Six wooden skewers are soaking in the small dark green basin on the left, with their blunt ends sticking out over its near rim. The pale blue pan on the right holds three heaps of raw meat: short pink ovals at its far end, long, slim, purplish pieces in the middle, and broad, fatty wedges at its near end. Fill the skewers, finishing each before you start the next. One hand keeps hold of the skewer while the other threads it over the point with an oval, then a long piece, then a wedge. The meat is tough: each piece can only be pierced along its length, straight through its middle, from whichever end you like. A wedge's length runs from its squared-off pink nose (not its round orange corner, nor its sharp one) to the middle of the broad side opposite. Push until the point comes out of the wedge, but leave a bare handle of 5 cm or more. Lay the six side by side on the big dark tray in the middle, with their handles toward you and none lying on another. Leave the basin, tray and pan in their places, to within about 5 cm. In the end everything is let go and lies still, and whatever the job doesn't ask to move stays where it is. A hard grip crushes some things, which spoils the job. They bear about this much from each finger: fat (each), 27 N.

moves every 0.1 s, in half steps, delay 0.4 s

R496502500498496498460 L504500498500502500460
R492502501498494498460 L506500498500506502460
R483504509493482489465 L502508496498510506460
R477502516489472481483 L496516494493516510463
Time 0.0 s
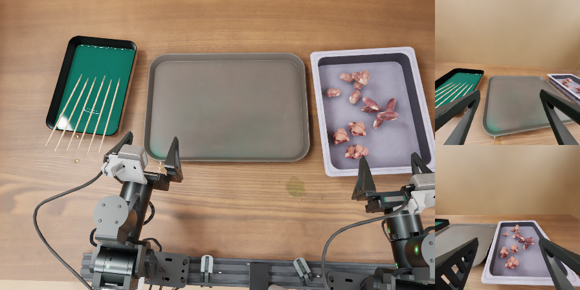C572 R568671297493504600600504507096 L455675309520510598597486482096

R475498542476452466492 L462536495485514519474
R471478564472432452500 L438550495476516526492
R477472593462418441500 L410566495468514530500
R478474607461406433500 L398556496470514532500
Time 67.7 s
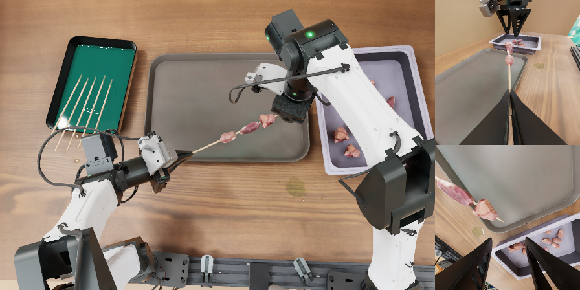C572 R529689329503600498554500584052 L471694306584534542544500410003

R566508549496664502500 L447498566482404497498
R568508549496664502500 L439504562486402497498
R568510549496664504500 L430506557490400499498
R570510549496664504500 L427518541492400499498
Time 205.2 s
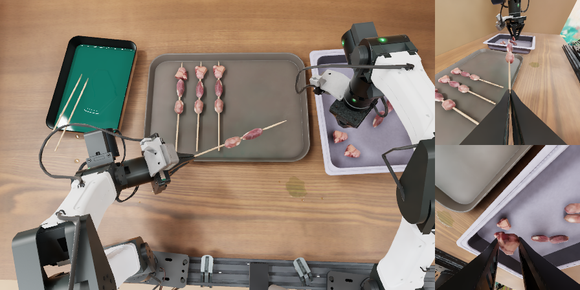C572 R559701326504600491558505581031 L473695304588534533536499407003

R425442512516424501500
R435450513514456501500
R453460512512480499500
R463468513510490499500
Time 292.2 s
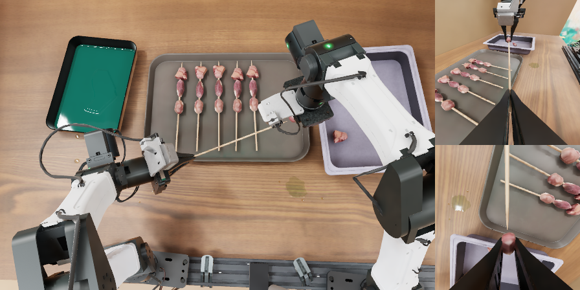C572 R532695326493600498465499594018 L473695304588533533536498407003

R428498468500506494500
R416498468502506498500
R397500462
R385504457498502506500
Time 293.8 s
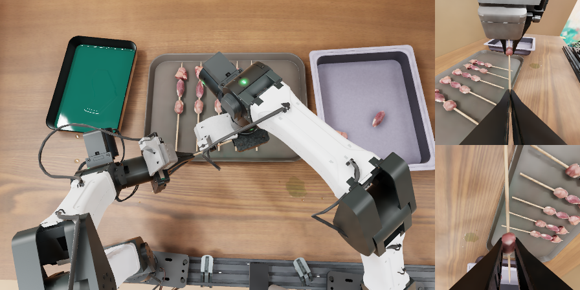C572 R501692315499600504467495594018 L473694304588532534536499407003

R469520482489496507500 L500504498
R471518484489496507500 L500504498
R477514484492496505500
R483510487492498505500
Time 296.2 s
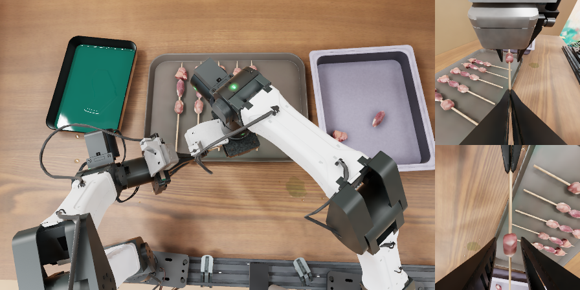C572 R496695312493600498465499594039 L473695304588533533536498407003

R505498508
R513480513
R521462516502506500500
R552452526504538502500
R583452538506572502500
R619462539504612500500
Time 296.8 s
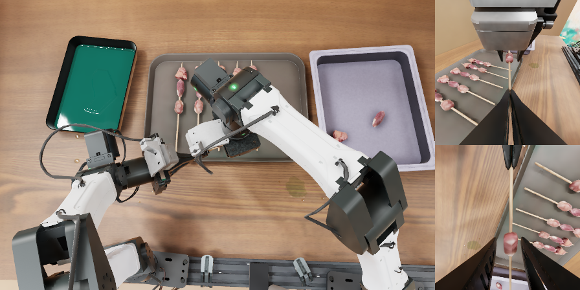C572 R497695311495600498465500594039 L473695304588533533536498407003

R638468537506636500500
R642476535508648501500
R642484535508652501500
R652490534506654498500
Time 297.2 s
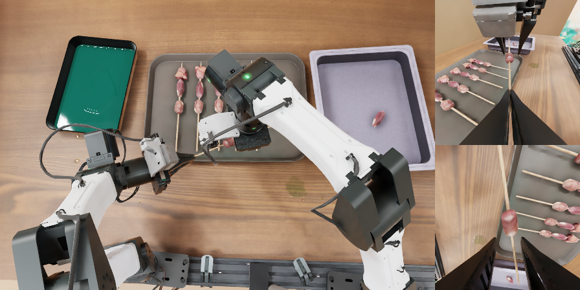C572 R506693314498600496485504599039 L473695304588533533536498407003

R660494534504654498500
R663492540508654499500
R667490541508654501500
R669490541508652501500
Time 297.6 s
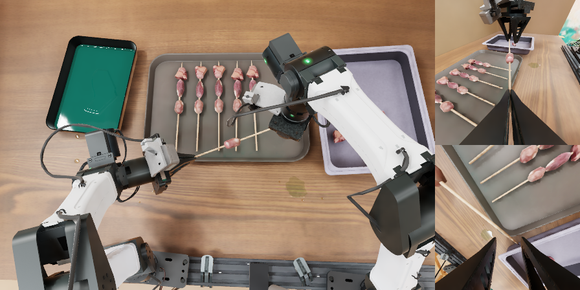C572 R529693319498600498555503583039 L473695304589533533535499406003

R669492541508648499500
R653504542506632498500
R641514545504616498500
R590530533504574498500
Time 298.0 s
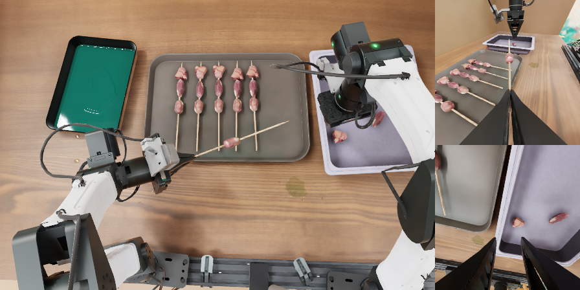C572 R557696325500600497598501517039 L473695304588533533535499406003

R546538524506538498500
R515522519508514497500
R504514504
R502508502
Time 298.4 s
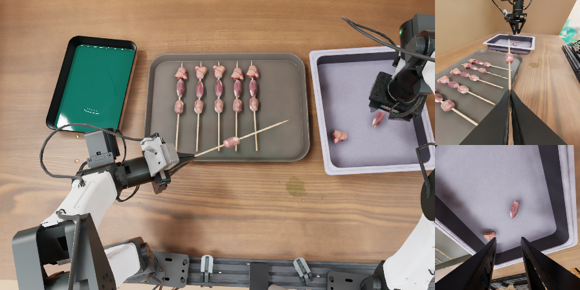C572 R582699330499600497588499452039 L473695304588533533535499406003

R502506502
R502506502
R502506502
R502504500
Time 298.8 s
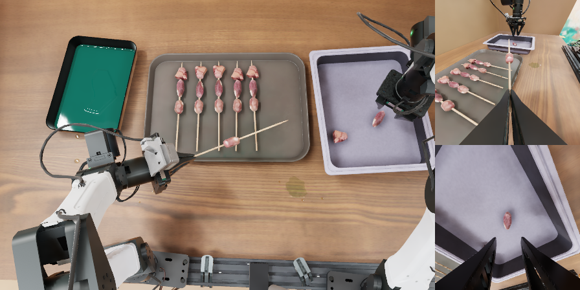C572 R585702332499600499582500442039 L473695304588533533535499406003

hold
hold
hold
hold
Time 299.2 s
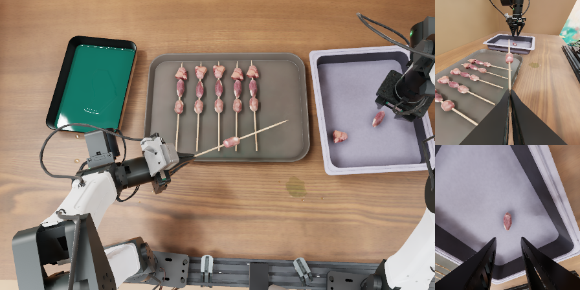C572 R586702332500600500581500442039 L473695304588533533535499406003

hold
R500502498
R498512498500496500500
R496520498
R496530498502494498500
R496540498502494498500
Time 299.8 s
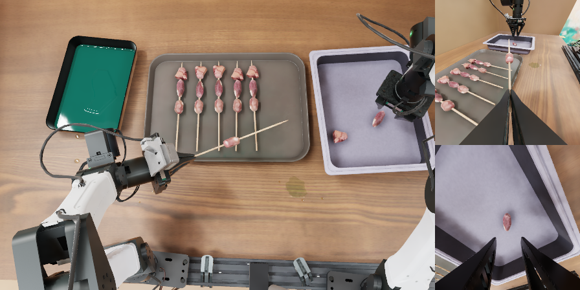C572 R586703333500600500581500442039 L473695304588533533535499406003

R496544498500494498500
R496546500500494498500
R496540500
R494532498
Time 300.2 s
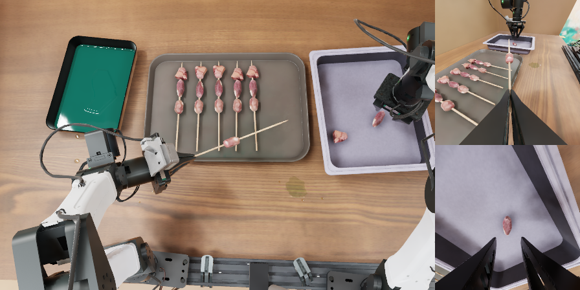C572 R586707333501600502581500442039 L473695304588533533535499406003

R496522500
R496518504
R496512502
R496506502
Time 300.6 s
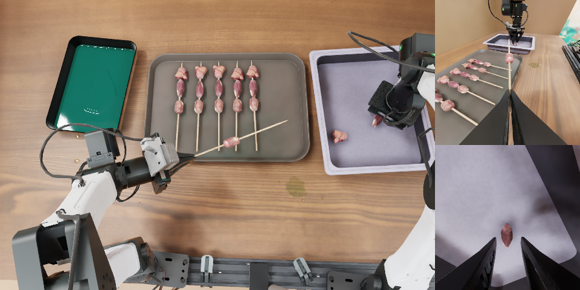C572 R586715333502600502581500442039 L473695304588533533535499406003

R496502502
R496500502
R496498502
R496498502
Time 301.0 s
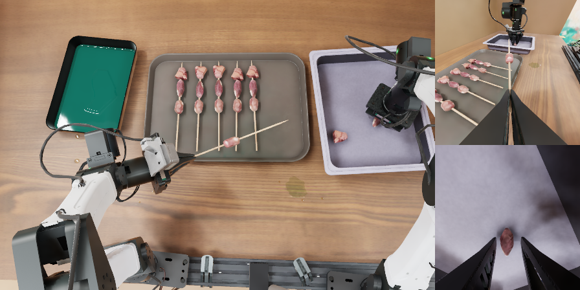C572 R586718333502600502581500442039 L473695304588533533535499406003

R496498502
hold
hold
hold
hold
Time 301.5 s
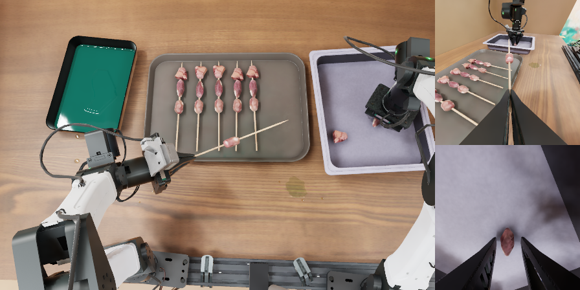C572 R586718333502600502582500443039 L473695304588533533535499406003

R500498502502500500471
R500498502502500500471
R500498500500500500486
R500498498500500500489
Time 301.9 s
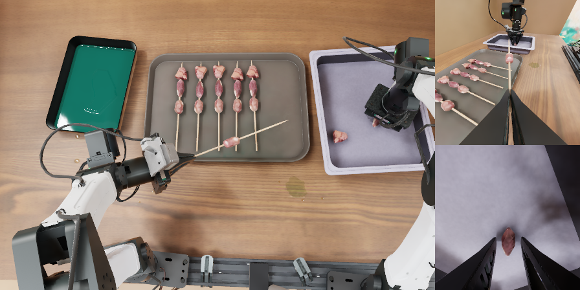C572 R585718333502600502583499444039 L473695304588533533535499406003

R500498498500500500489
R500498498500500500489
R502494504502500500490
R503488510504500500490
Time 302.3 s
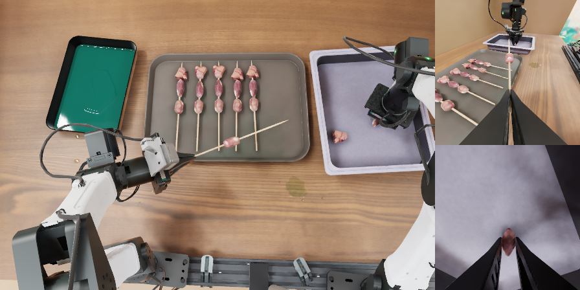C572 R585718333502600502583500444022 L473695304588533533535499406003

R503468514506496500490
R503450516506494498490
R501424518508460499490
R498400526512428497490
R490386525512390497490
R482380525512362499490
R464394521512348499490
R449412514510342501490
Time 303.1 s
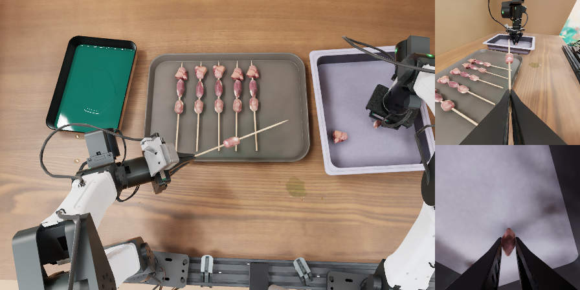C572 R585715331501600498588498453022 L473695304588533533535499406003

R429430509508340501490
R419442506508340501490
R409446505510342501490
R408446503510342501490
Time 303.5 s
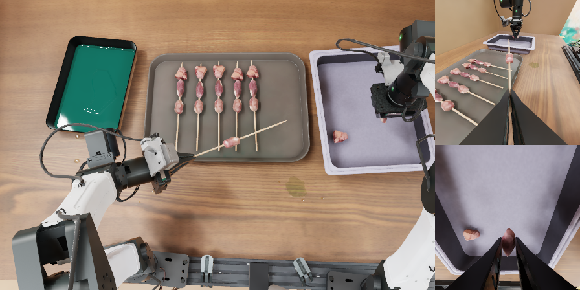C572 R582703330501600496599499514022 L473695304588533533535499406003

R402448499508344501490
R400450496508346501490
R396452500508360501490
R394448502510374501490
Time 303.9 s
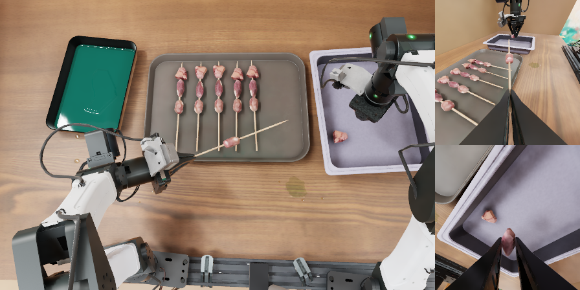C572 R568699329503600496558502581022 L473695304588533533535499406003

R405452509512416503490
R419462508510452505490
R439472511508480505490
R451480510506494502490
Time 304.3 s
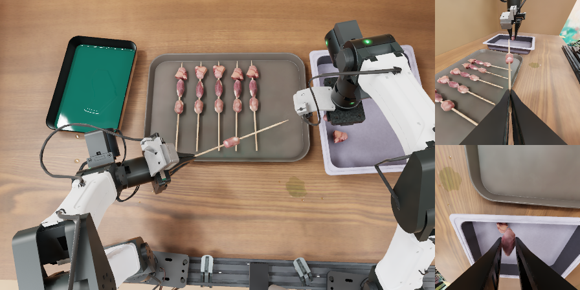C572 R551697327505600496486504599022 L473695304588533533535499406003

R467488510
R479494508502500502490
R491494509
R493492510
